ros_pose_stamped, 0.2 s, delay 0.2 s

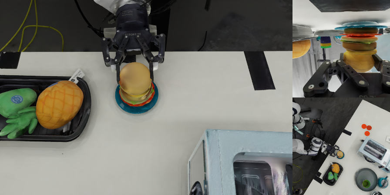R 581 -216 72, 98 -18 -11, 18 98 3, 64. Camera 873 -268 564, -44 12 -89, 24 97 1
pose: {position: {x: 0.5809, y: -0.2161, z: 0.0722}, orientation: {x: 0.077, y: 0.740, z: -0.052, w: 0.666}}
gripper: {position: 0.0641}

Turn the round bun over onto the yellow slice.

pose: {position: {x: 0.5820, y: -0.2150, z: 0.0707}, orientation: {x: 0.065, y: 0.735, z: -0.058, w: 0.673}}
gripper: {position: 0.0241}
